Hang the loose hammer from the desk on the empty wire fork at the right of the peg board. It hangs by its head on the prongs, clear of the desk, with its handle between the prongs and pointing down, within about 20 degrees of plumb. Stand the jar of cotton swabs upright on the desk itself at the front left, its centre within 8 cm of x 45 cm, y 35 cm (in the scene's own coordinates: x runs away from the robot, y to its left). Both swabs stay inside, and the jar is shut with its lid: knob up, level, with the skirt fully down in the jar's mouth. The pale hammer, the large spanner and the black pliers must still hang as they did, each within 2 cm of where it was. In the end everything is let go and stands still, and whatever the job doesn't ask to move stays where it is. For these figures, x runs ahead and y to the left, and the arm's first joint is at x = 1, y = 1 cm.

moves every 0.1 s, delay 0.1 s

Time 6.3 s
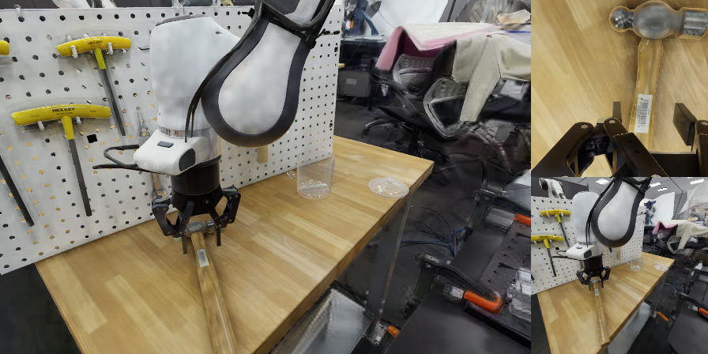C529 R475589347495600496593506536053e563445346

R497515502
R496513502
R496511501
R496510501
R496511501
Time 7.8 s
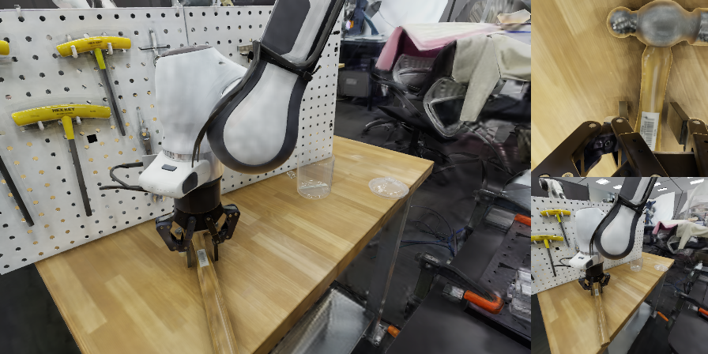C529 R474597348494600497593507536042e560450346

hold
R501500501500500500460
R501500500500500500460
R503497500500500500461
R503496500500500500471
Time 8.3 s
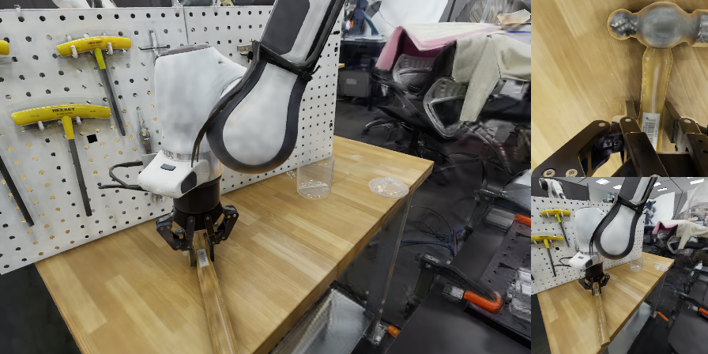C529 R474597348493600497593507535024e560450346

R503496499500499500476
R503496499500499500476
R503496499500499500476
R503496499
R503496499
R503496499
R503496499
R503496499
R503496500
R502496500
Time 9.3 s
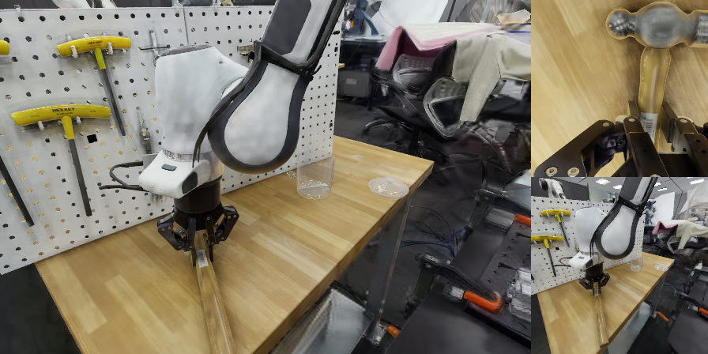C529 R475597348494600497593507536024e560450346

R501496501
R500496501
R499497501
R499498501
hold
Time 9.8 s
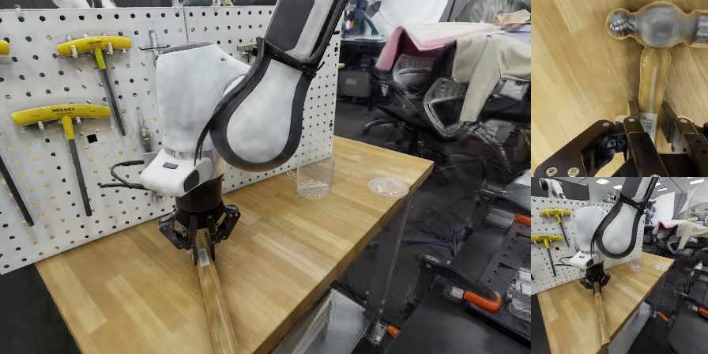C529 R475596348494600498593507536024e560449346

hold
hold
hold
hold
R502478500501500499490
R504455501
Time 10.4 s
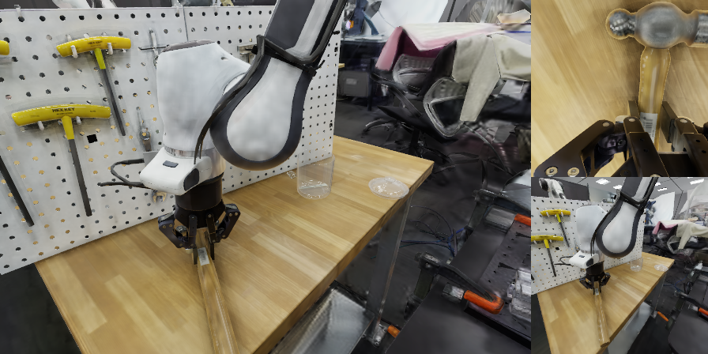C529 R475595348493600497593507536024e562446345

R517438504507500495490
R532428508512500491490
R546427510517500488490
R554429510520501487490
R557432512522502488490
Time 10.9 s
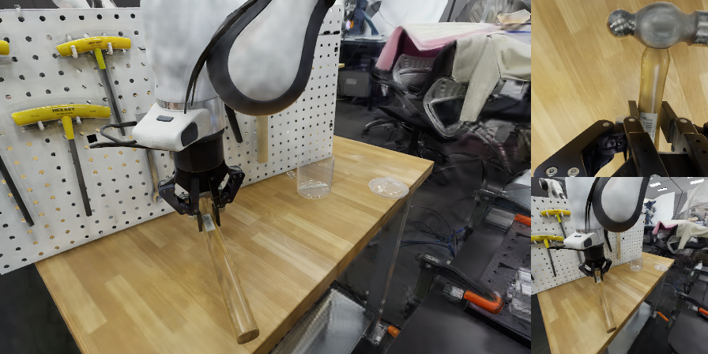C529 R481576350500600507592497539024e570435340

R557434515523503489490
R556435519524504492490
R554434521524504494490
R552434523524504496490
R551433523524504498490
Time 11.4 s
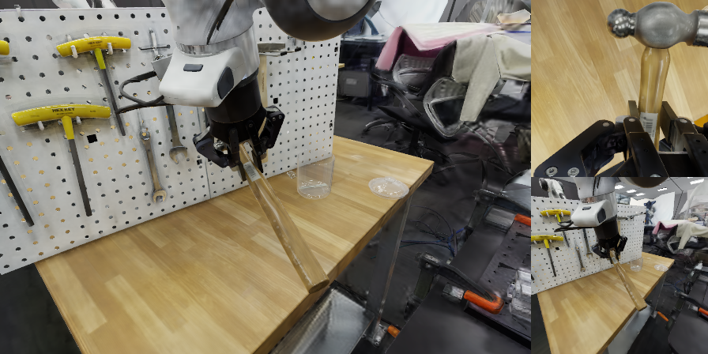C529 R502551356514593535590474534024e587418326

R550434524524503500490
R550434525525503501490
R551437528526502503490
R551439530527502505490
R546447529526501507490
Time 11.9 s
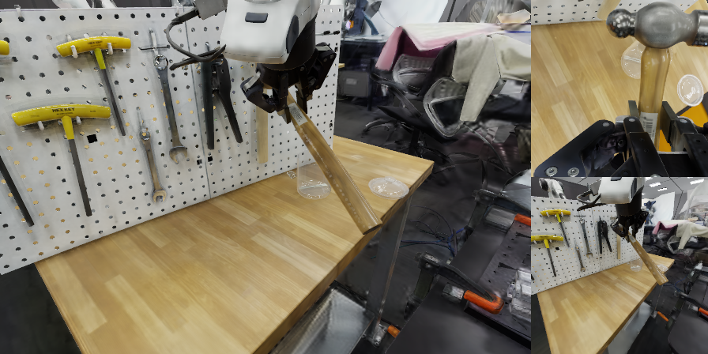C529 R520531367515578561590463524024e606410315

R541455528524500509490
R532464522520499508490
R530469525520499510490
R529471529522498511490
R521477524517499510490
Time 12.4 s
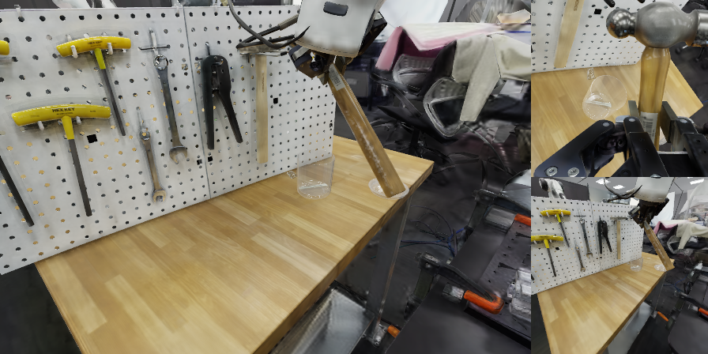C529 R533521375509562578592464518024e620408308

R520479525517498512490
R518479527519496514490
R516480532521494517490
R516483533521492518490
R510486533520491520490
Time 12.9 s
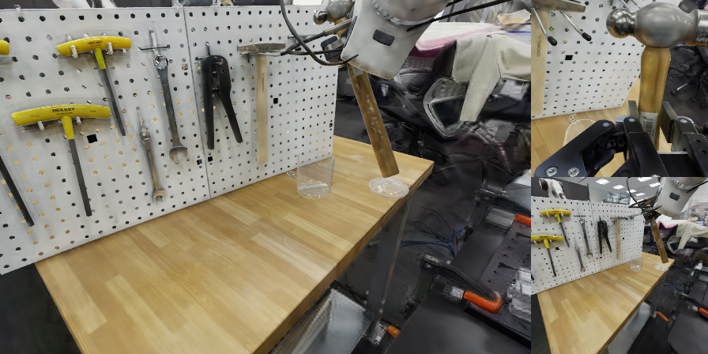C529 R544516388497538592595472515024e628408303

R505488533518490520490
R499489523512492516490
R494491523511493516490
R490492523510493516490
R488494525510493515490
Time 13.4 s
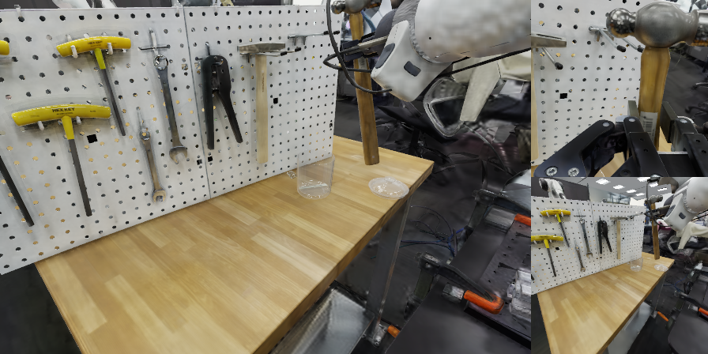C529 R548514397481520596596485522024e627408303

R489497520507495512490
R488498518506496511490
R487498516505496510490
R487497516505496510490
R489497517505496510490
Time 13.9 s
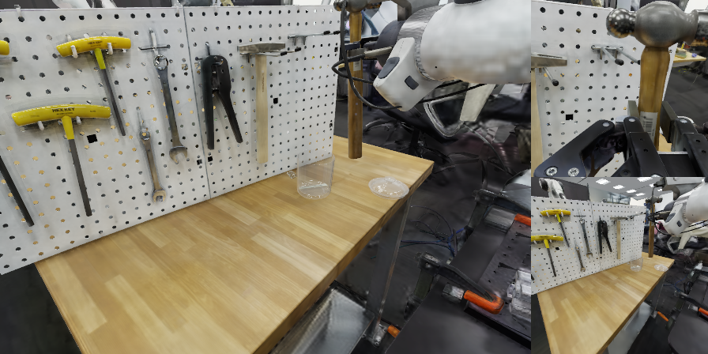C529 R547515402473511596596492528024e621408307

R489497517505496510490
R490497516505496510490
R490498515504497509490
R490497512503498508490
R490497510502499506490
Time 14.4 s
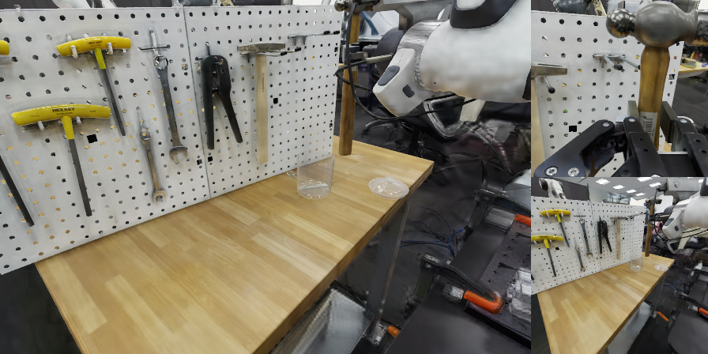C529 R547516405469505595595496532024e617408311

R490495508501499505490
R490494508501499505490
R490493508501499505490
R490493508501500505490
R491494507501500504490
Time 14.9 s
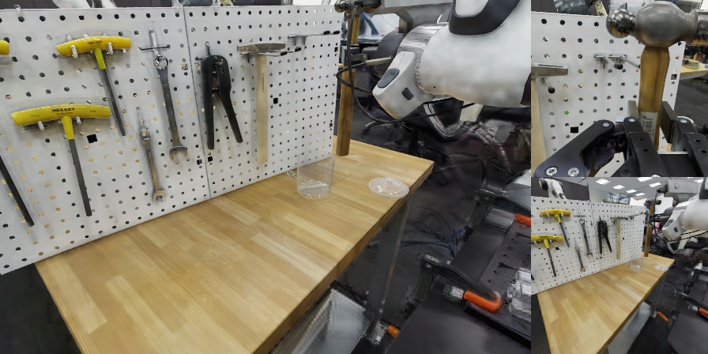C529 R546515406468503595595498533024e616408313

R493497505
R495500503
R498501501
hold
hold
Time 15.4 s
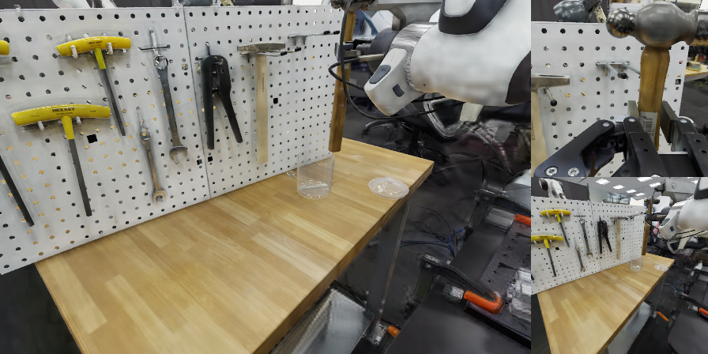C529 R544515408468502595595500532024e614408315

R500499498
R500499498
R500499498
R500499498
R500499498
R500499498
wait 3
R502499500
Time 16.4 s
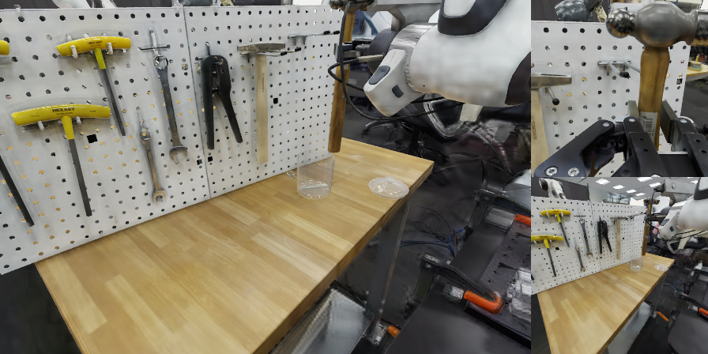C529 R544515407467502594594500533024e614408315

R502499500
R502499500
R502499500
R499499506501500501490
R496499512
R492500518503500502490
R488502522503500502490
R484505526503500503490
R482509529502500503490
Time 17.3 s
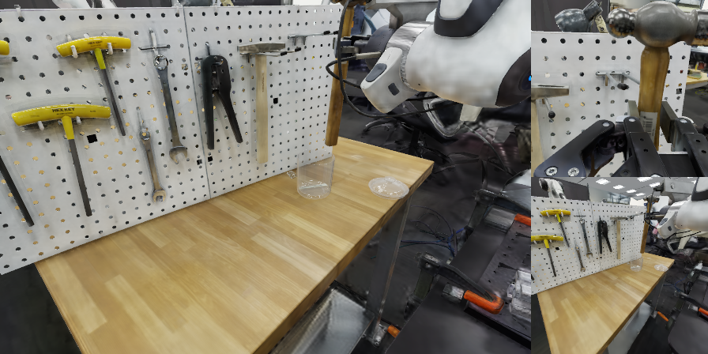C529 R543512410467497594594500533024e613409317

R481511531502501503490
R481513532502501503490
R482517531
R482521530
R484526528
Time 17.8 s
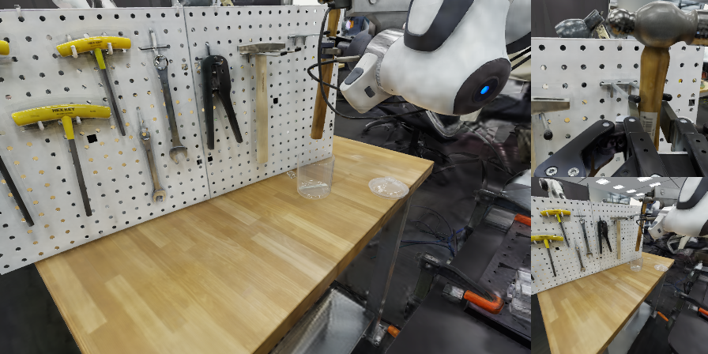C529 R538513418467492594594501533024e605411325

R485529526498500500490
R486529525497500499490
R488528523496500499490
R490523520496501499490
R491519519496501499490
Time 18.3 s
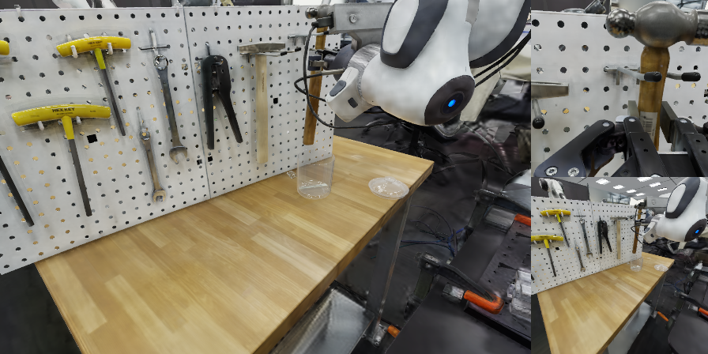C529 R534519425467493594594501533024e598415333

R491516517496500499490
R491515517495500498490
R492514516495500498490
R493515515495500497490
R494517513496500497490
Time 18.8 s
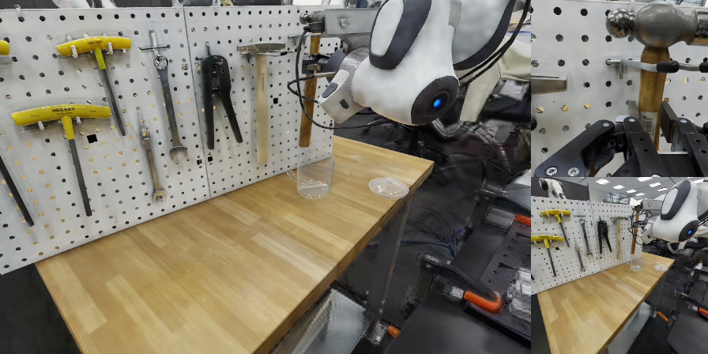C529 R531521428467495594594502533024e596416336

R495518511496500497490
R496517510497500497490
R497515509497500497490
R497512508497500498490
R498511508498500498490
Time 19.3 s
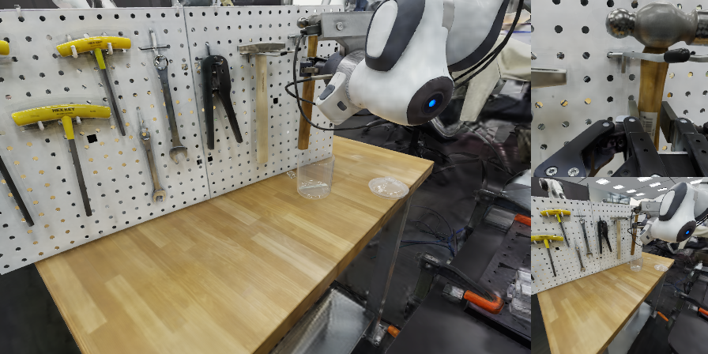C529 R531523429467497594594501533024e595417337

R498510508498500498490
R498510507498500498490
R498509507498500498490
R499507505
R500506503
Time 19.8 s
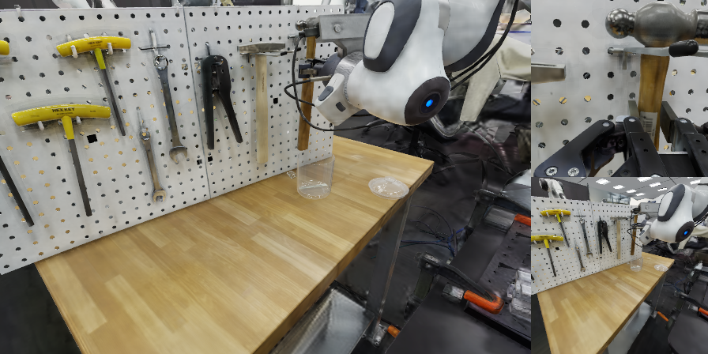C529 R530524431467498594594500533024e594417338

R501506501
R502506499
R502506499
R502506498
R502502499
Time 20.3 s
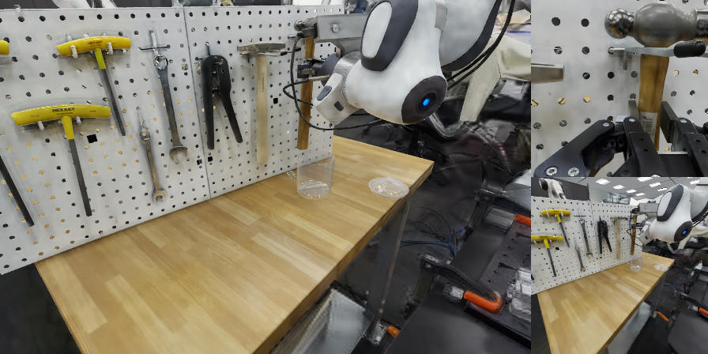C529 R530524431467498594594500533024e594418339

R502499500500500500490
R502499500500500500524
R502499500500500500524
R502499500500500500524
R500497499501500500517
R498495497501499501508
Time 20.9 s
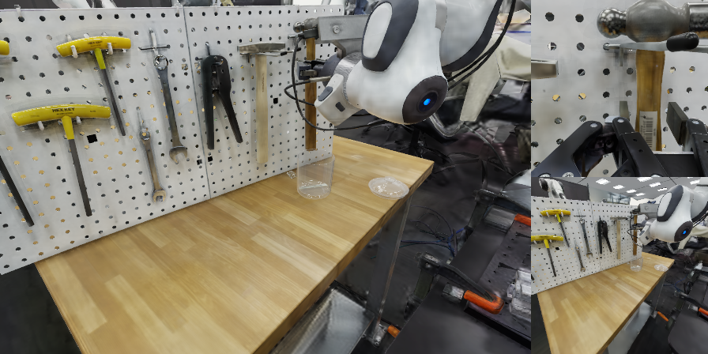C529 R531525432468499595595500532045e594418339

R497495497
R497495497
R498495497
R498495497
R499495498
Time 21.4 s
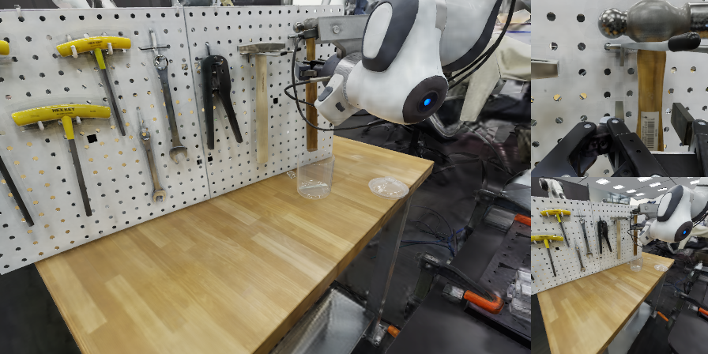C529 R530525432467499594594500533049e594418339

R499496498
R500496499
R506498485
R512499471
R518500458
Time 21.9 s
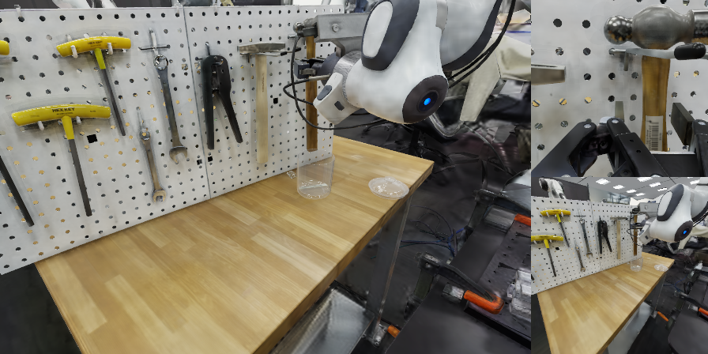C529 R530524429466497594594500534049e595417338

R518499463
R520500462496505500500
R522501461492509500500
R520501464492510500500
R517503468488512500500
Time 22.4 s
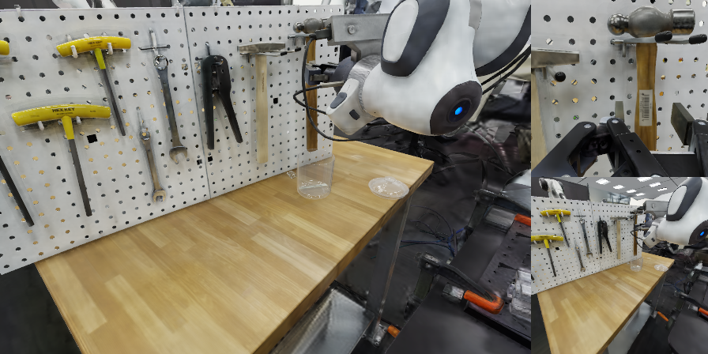C529 R535526415470502596596502530049e597414331

R517505474484515499500
R515507479481518498500
R512507482480518498500
R508508484479518498500
R507509485479518499500
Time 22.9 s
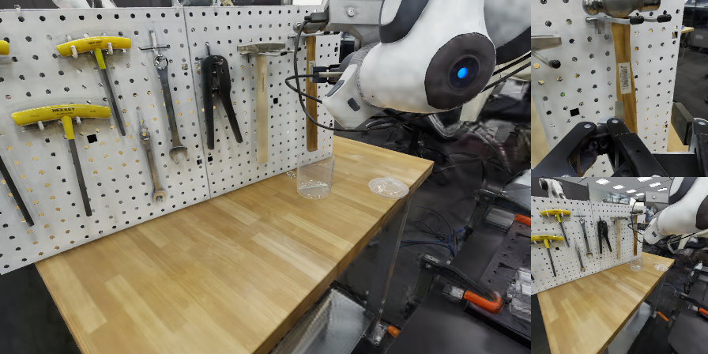C529 R540528407490522597599506508049e603411323

R506511485479519500500
R505512484479519501500
R505513483478518501500
R504513483478518502500
R505513483479518503500
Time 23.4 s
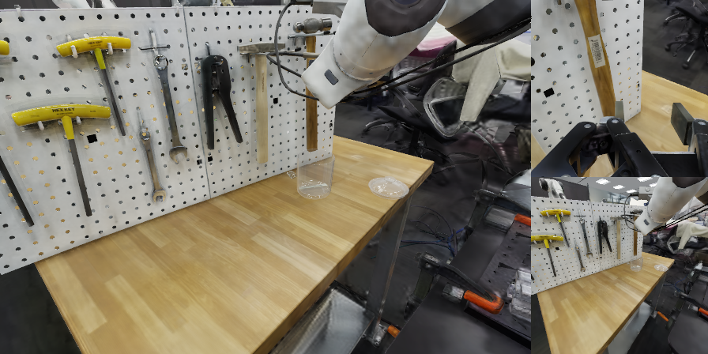C529 R544532401512546588598508482049e606410319

R505513484479518504500
R505513485479518505500
R505513486479518506500
R505513487480519508500
R505513487481519508500
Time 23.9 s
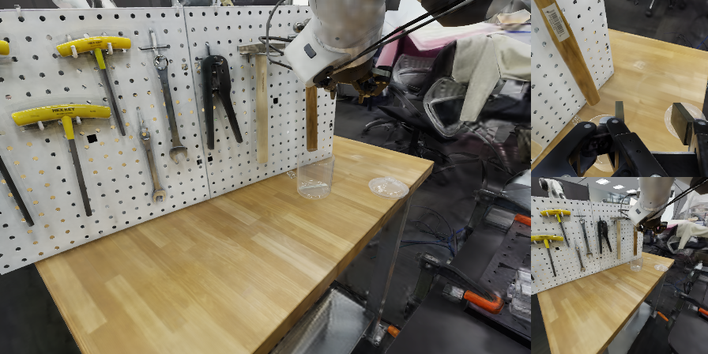C529 R546537394528566570590508457049e607409319

R504513488481519509500
R503513488482519510500
R502513489482519511500
R501513490483519511500
R500512491484519512500
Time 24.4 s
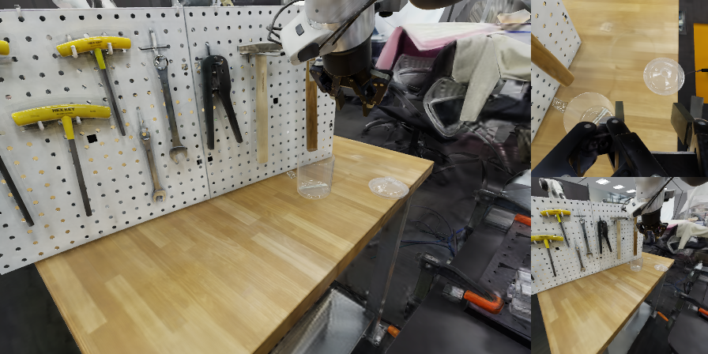C529 R548542389533582546575507434049e608409320

R499512492485519513500
R498512493486520514500
R498512494487520514500
R498513494488520514500
R497514495489520514500
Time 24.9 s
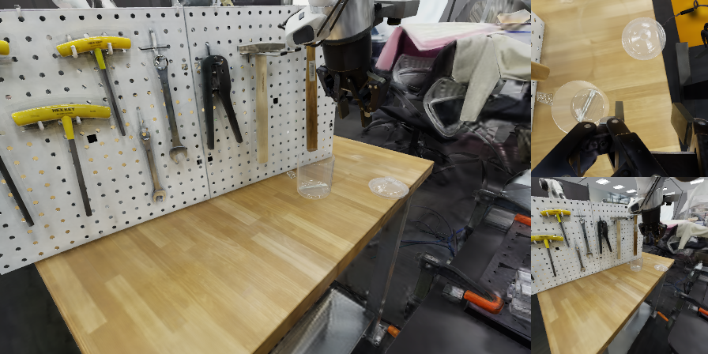C529 R548546385528593524553506416049e609409321

R497516495491521515500
R496517497492522515500
R494518499495523515500
R492518501497524515500
R490518502498525515500
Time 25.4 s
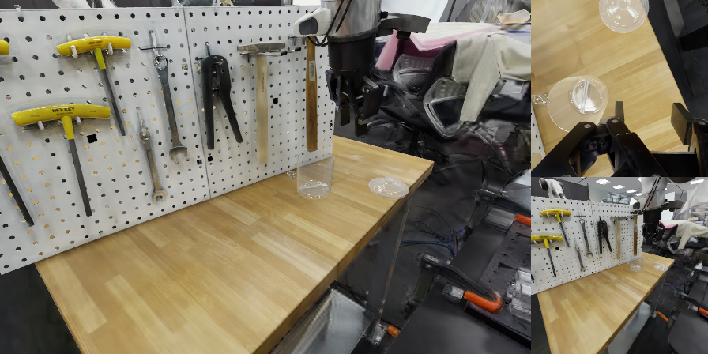C529 R546550384514598512528507404049e609410323

R489519504499525515500
R488519506500525515500
R487519508501525515500
R486519510501524516500
R485518512501524516500
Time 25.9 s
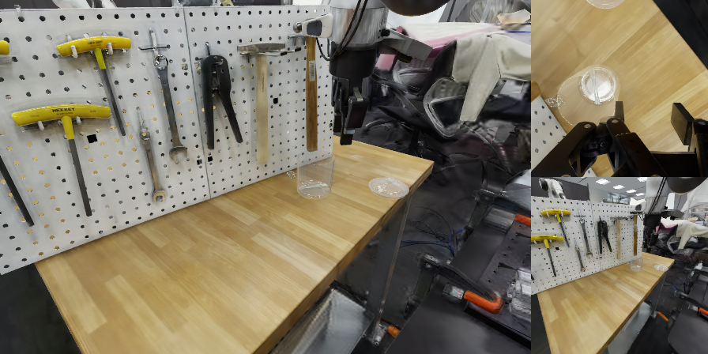C529 R542554385500599511501511401049e608410326

R484518514501524517500
R484518516502524517500
R483519517502524517500
R483520518502524516500
R483519518501522515494
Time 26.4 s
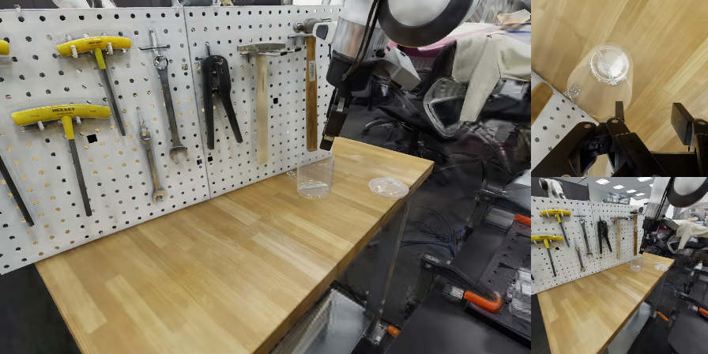C529 R534559390480596518469511406049e603413332

R484518517501520514494
R486516515500517512494
R490513511500512508500
R491511511499510507500
R491509511500509506500
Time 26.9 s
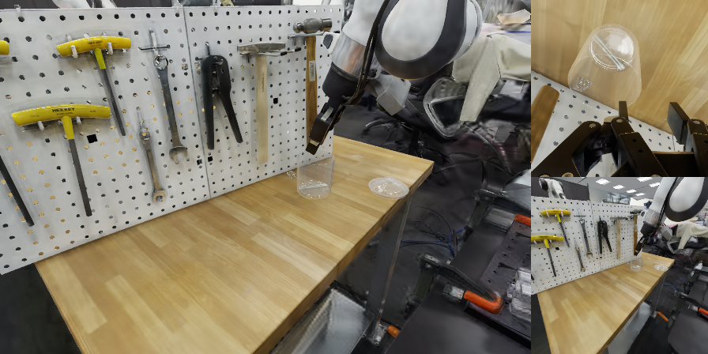C529 R530562394471592524451507413042e597416338

R490509512500510506500
R490510512500510506500
R489511510500509507500
R489511509500508506500
R492510507499507504500
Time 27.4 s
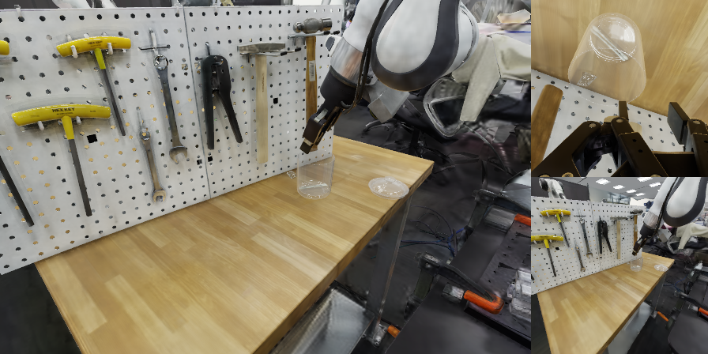C529 R527563396466590528443504418042e594418341

R495509507499505502500
R496507507499504502500
R497506506499503501500
R497505505
R498505505
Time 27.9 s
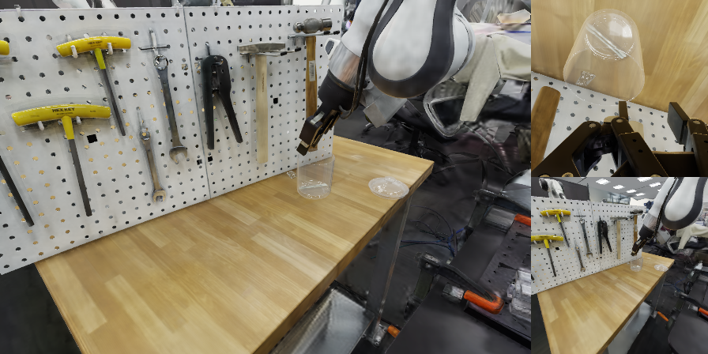C529 R526564397465589529441503419042e593420343

R498505505
R499505504
R500503502
hold
hold
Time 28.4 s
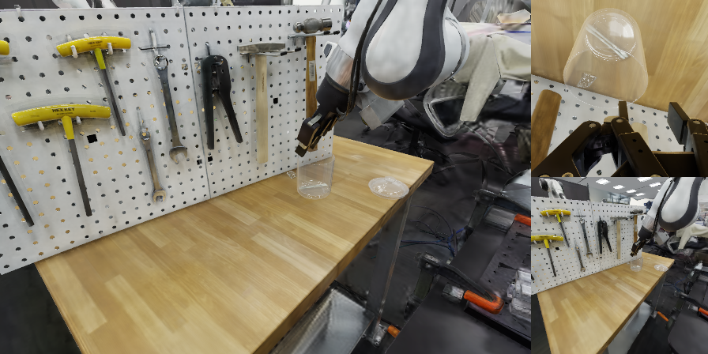C529 R526566398466589529439502420042e592421344

hold
hold
hold
hold
hold
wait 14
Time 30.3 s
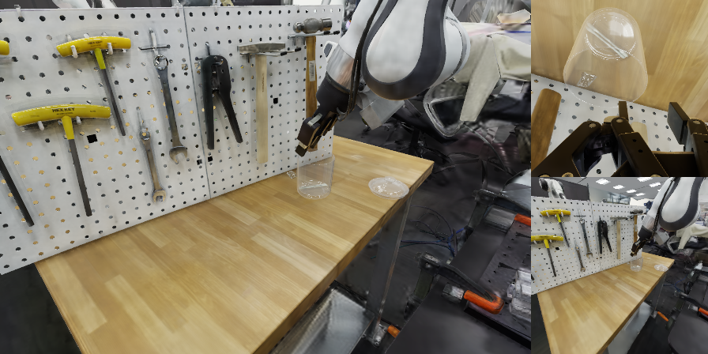C529 R526565398465589529440502420042e591421345

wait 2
R500511500
R500520500
R500524501
R499528501
R497528503
R496526504
R494523505
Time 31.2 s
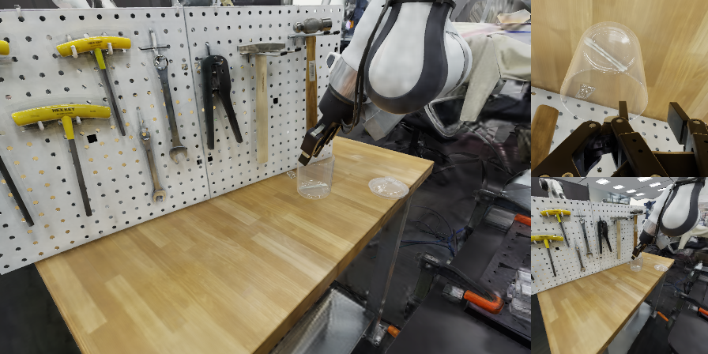C529 R528571396466590528440502420042e589424348

R493520506
R493519506
R493518505
R493518505
R493516505
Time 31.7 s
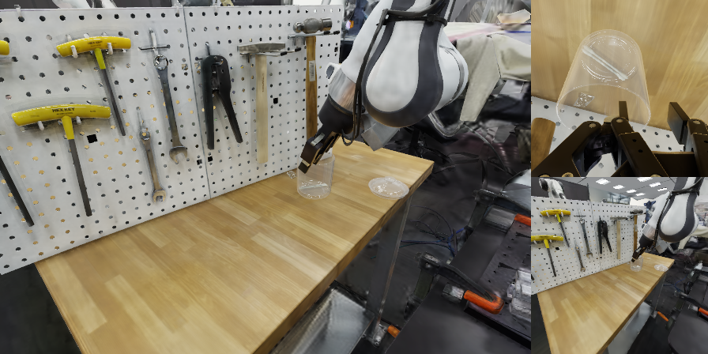C529 R528575396466590528440502420042e586427351

R493514505501500501484
R494511505501500501484
R494509504501500501487
R494508504
R494508504
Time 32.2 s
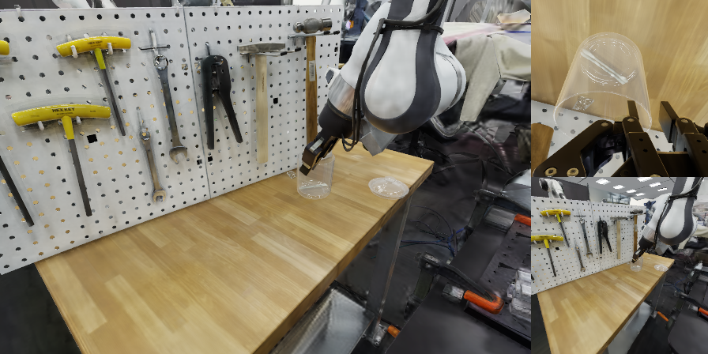C529 R528577397466589528440502420026e585429352

R495508503
R496506502
R498504501
hold
hold
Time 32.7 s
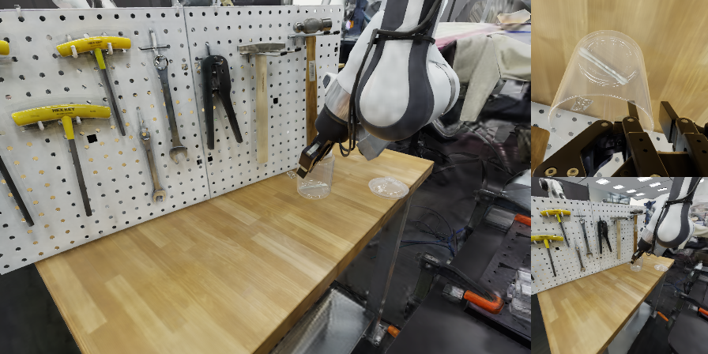C529 R526579398465589529440502420026e583431354

R500498500
R500497499500500500474
R500498499500500500474
R501498499500500500477
R501498499500500500487
